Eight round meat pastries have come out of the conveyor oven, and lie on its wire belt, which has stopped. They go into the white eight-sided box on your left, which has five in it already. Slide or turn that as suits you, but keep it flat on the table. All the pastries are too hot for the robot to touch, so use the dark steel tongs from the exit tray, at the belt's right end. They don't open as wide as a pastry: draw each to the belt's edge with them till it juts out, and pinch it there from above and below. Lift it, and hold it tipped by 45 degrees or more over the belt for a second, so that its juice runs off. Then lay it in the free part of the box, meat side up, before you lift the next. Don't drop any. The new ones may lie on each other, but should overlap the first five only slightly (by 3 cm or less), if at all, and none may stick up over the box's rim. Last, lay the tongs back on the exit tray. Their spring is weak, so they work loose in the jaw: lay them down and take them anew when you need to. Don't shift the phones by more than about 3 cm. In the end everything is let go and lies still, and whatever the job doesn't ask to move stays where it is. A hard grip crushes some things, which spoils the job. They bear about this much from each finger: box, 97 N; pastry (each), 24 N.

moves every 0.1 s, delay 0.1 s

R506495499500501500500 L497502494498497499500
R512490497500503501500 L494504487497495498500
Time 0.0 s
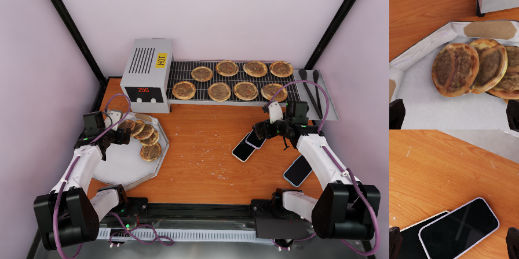C559 R567679364477575563592496539090 L414687361500572569599512488089

R523480498502506501500 L491504482496493497492
R530468500504508502500 L489502480497491496492
R532457503508508501500 L488501480497490496494
R533450506510507501500 L489503480497490496494
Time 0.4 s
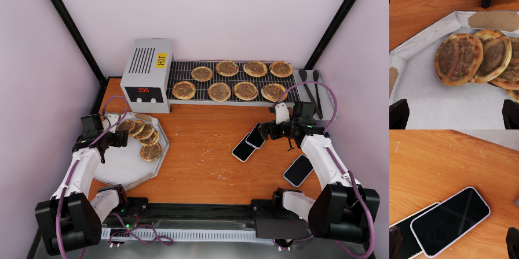C559 R574678362482576562595498530090 L412687357498574567599510492082

R532452506510507501500 L489504479496490496494
R532455506509506501500 L488504479496490496500
R533459508508506500500 L488503479496490496495
R535461510508506500500 L488504479496490496495
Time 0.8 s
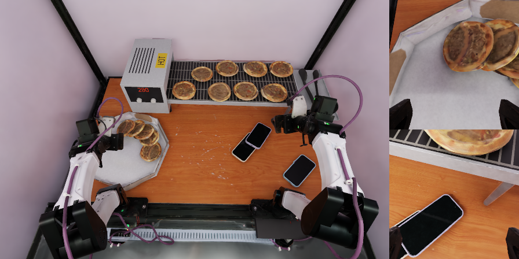C559 R585667364488571569598498519090 L409687352494576565600508501075

R536465512508505500500 L490504479496491496500
R537470514507505500495 L491505479496491495494
R538472516507505500495 L491504479497491495494
R538472518507505499500 L491504480497491495500
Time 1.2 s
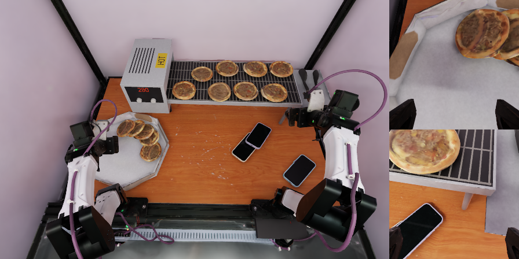C559 R598660366495568573600498509087 L404688346489578561599506510068

R540472520508505499500 L492504480497491494494
R542471521508505499500 L494504481497492494495
R543471522509505498500 L494504482497493494500
R545469523510505497493 L495502482498493494494
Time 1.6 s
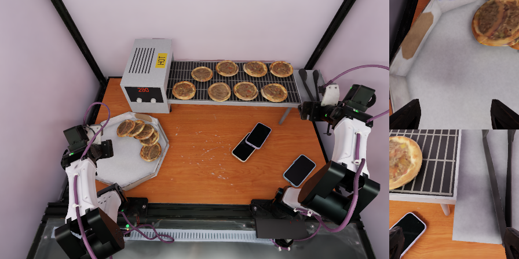C559 R610658370500567574600500500086 L400689340484580557598505520061

R545469523510506497493 L494502481498493494494
R541469522510505497495 L495501483499494495500
R529472517509503497500 L494501481498494495495
R517476512508501497500 L493500480498493495495
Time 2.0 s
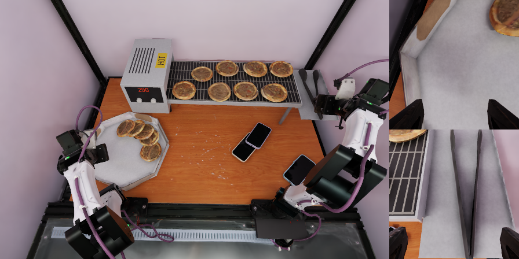C559 R622655375505566575600500494079 L397689335482582554596502529055

R509478509507500497500 L496500485498495495500
R507479508507500497500 L496498487499496496494
R507479508507500497500 L496496489500497496494
R506480507507500498500 L494495489500496497500
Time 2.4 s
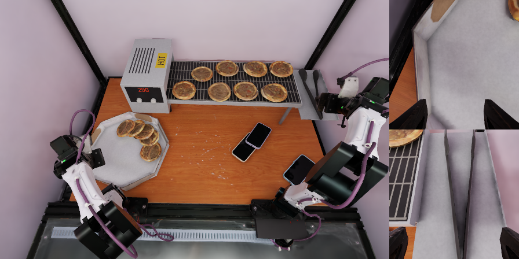C559 R624654376506564576600500492079 L394691328480585548592500539047

R506480507507500498500 L496494493501498498500
R506480507506500498500 L497492497502500498495
R506482506506500497500 L497491498502499498495
R504487505504500498500 L495490497503498499500
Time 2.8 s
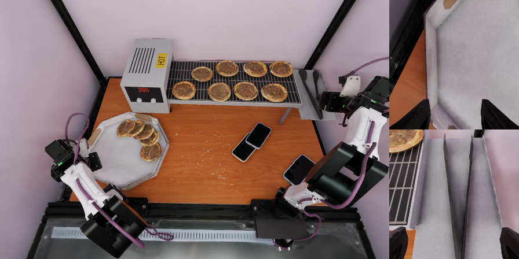C559 R625651377507562578600499492079 L392692324479587545590499544042

R502495502 L495489498503499499500
L494488499503498500500
L495489500
L497488503503501500500
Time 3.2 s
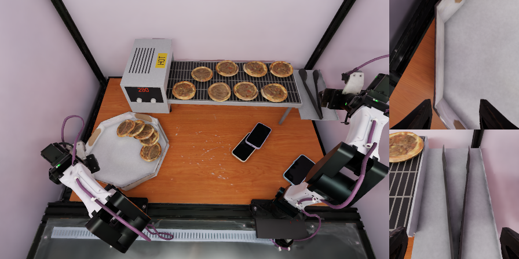C559 R626649378507559580600498492079 L391692322478588543588499548041

L497488504504501500500
L498488506504502500500
L499488506504502500500
L499488506504502501500
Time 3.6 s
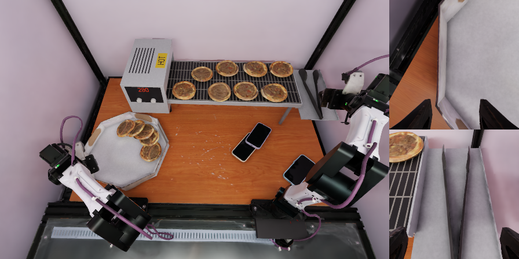C559 R626649378507559580600498492079 L391692321478588543588499548041

L499488506504502501500
L498490505503501501500
L499494503
L500498501
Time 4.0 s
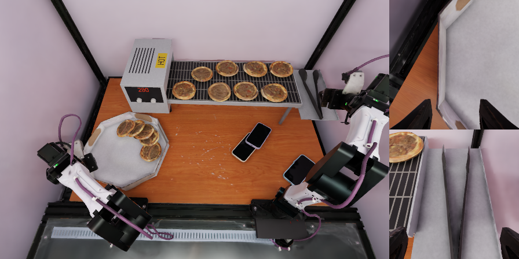C559 R626649378507559580600498492079 L390690322477586545588498547041

hold
hold
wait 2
R502509510498500500500 L488507506501500502500
R504516522496501500500 L476515511502499503500
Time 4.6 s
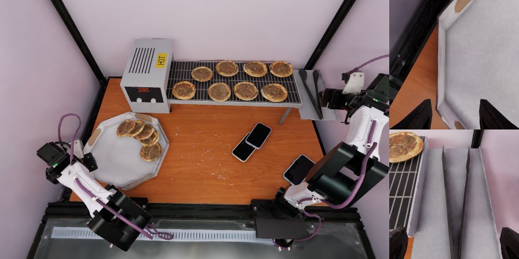C559 R626649378507559580600498492079 L390689323478586546588498547041

R504518525495501500500 L472517514503500504500
R503522531494501500500 L475524515503500504500
R501520535495501499500 L481527516503500504500
R502518538495501498500 L483529516503500504500
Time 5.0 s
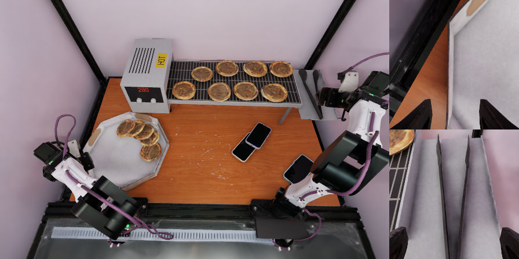C559 R628656385506565576600501492079 L384695325478587545588497548041

R502521540495501498500 L486527516502500503500
R503522541495501498500 L489525516502499503500
R503521539496501498500 L491521515503499503500
R502519535498501498500 L495522511501499502494
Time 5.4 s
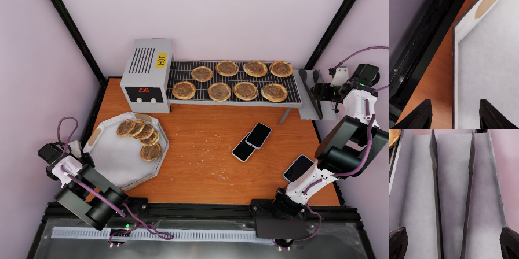C559 R629664396505570571600501492079 L381702329479586546588497547041

R501517529 L498524507500499500494
R500515524 L501519505499499500480
R500514522502501497500 L502513502499499501484
R499512520502500497491 L503508501499499501478
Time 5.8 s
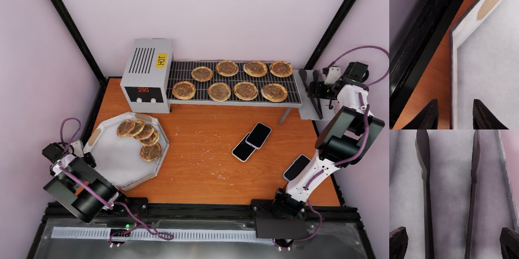C559 R630672403505573568600501492079 L380707332480586546588496546024

R498511518502500497491 L505507499499499501487
R497506514502500497468 L520508502499505500492
R497501511502500497473 L537509507499511499500
R497499508502500498483 L542509509499513499500
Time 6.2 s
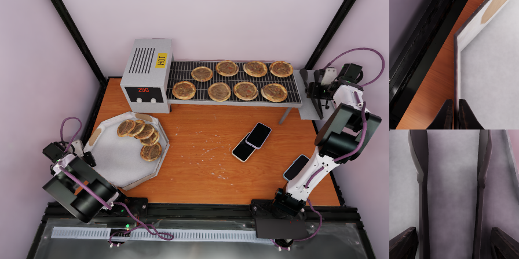C559 R631676407506573568600500492054 L380707332478586546589497546004

R497499506501500498473 L549509510498516499500
R497499506501500498473 L550509509498517499500
R497499506501499498482 L550509507497517499500
R497499506501499498480 L549509506497518499500
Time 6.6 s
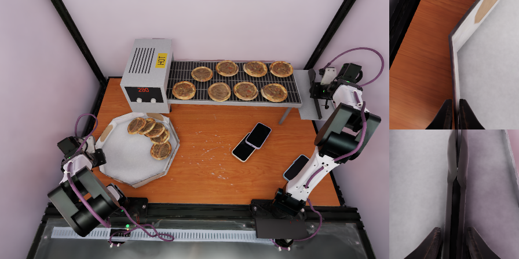C559 R631676407506573568600500491020 L391707338485585550594497534005

R497499504501499499481 L545510504497517500506
R498499502501500499487 L535510500497513500500
R499500501501500500487 L526510496497510500500
R500500501501500500487 L515510494497506501514
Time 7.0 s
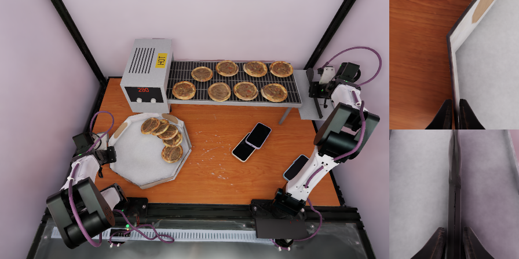C559 R630676408507572569600499492014 L402707341493585552598496520005

L510510493497505501511
L509509493497504501508
L506509492497502500500
L506509492497502500500
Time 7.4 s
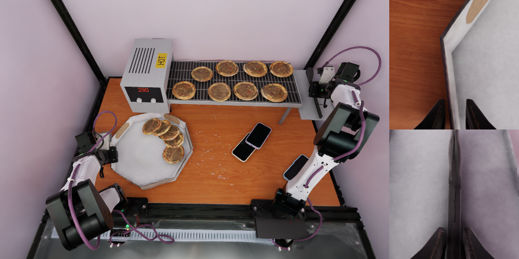C559 R630675409507572569600498492014 L404707341494585552599497516017

L506509493497501500500
R498498497 L506509492497501500519
R497495495499499502490 L505506492496501499519
R496473492501498502490 L504488491496500499517
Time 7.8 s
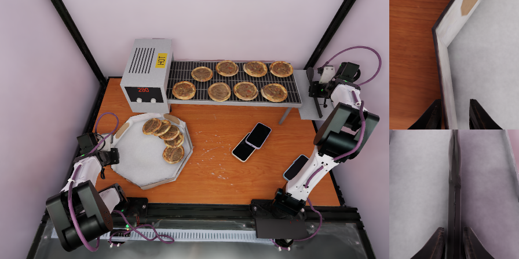C559 R630675409507572569600498492014 L406708340495586551599497515029

R496451490503497501490 L502468492496499499505
R494430489506497502490 L504447496497502500500
R492412490509497502490 L506434500498504502500
R493423489509498502490 L507455496496504501506
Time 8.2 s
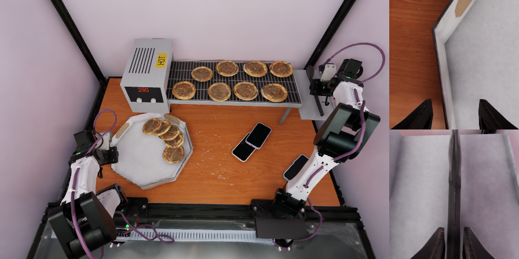C559 R629669409504572569600501493014 L407699339496587550599497513039

R485432488507500506490 L514474489493506500506
R477445488504502511490 L517487486490507500500
R473453490502502514490 L518484489491509501500
R466450492503502516490 L518477495495511504500
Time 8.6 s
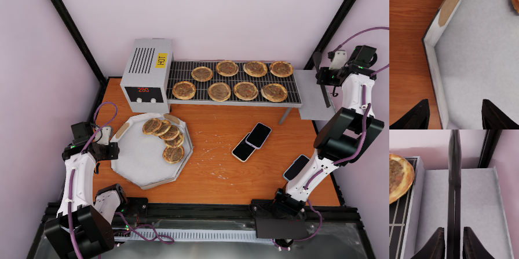C559 R627653408502567574600505492014 L412690337501589546600496505045

R458449493504502517490 L517477495496512504500
R453449494504502518490 L519479494496513505500
R449451492503502519490 L518480493496514505505
R449450492503502520490 L517481492497514506505
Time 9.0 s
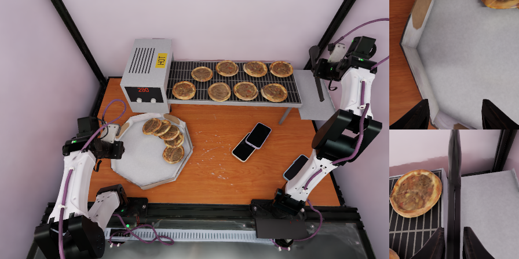C559 R617646410494566575597520489014 L419685336506591541599498490046

R450453490503502520490 L515482491498514506500
R449457490502502521490 L516482487499517507500
R449460489501501521490 L518482484499520508500
R448462489500501522490 L520481482500522509500
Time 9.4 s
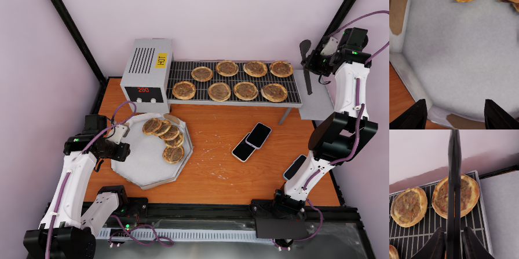C559 R603639411484564575592538487014 L426682332510592538596501472050

R447464490500500521490 L520481481500523510500
R447466489499500521490 L519482481500523510500
R446467489498500521490 L518482481500522510500
R447467488497500521490 L518482482500522510500
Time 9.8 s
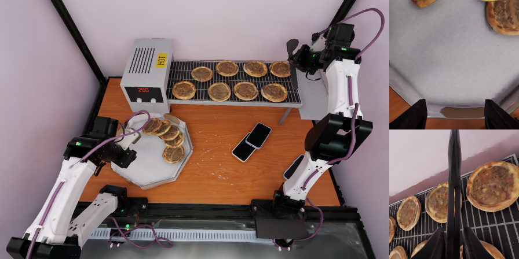C559 R588636412472563573583554484014 L434678326514593535584508446050

R448468487497499521490 L519481482500522509500
R448470487496499520490 L519481483501522509500
R449473487495499520490 L519482483501521509500
R448473487494499520490 L519483484501520509500
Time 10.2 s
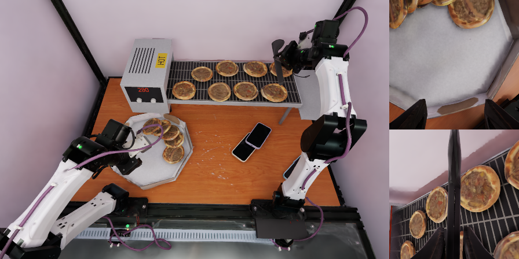C559 R573633412461561569571567481014 L442673320518593531563513424050

R449474487494498520490 L519483485501519509500
R450476487493498520490 L518483488501517508500
R451479488492498519490 L518484490502515506500
R451480489491498519490 L510488496502507504500
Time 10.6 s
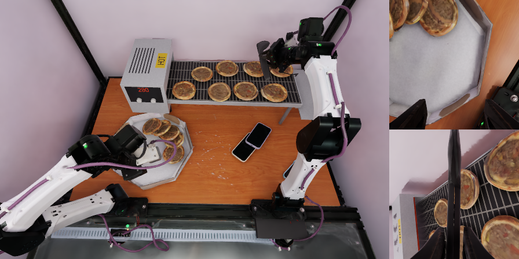C559 R560631411451559565561576477014 L449670314519595525541516410050

R450480490491498519490 L503491501503501503500
R451484491489498519490 L498492505503496502500
R451488492488498518490 L497492506503495501500
R452487493488498518490 L498492506503495500500
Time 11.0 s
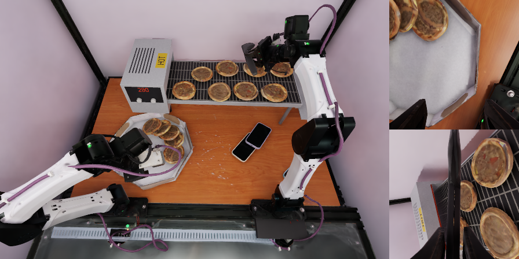C559 R545627408441555559548583470014 L451668312519595523531517406050

R452485492488498518490 L499492506502496500500
R452483492488498518490 L499493506502497500500
R452481492489499518490 L499496504
R455481492489499517490 L499499502
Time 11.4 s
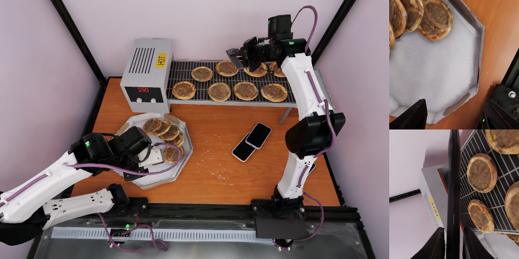C559 R528627407431552549534584458014 L451666313518595526533519407050

R460482492490498515490
R467482494492498513490
R479484496495499509490
R483486496496499508490
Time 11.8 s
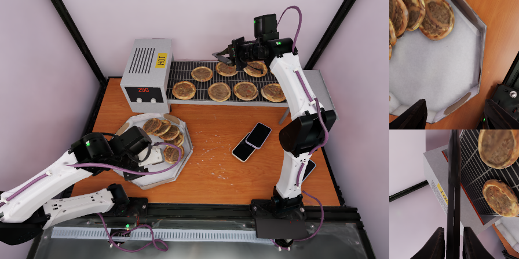C559 R516625405424549543523582448014 L451666313517595526534519408050

R485486495497499507490
R484486495498498507490
R484486495499498506490
R485486495500497506490
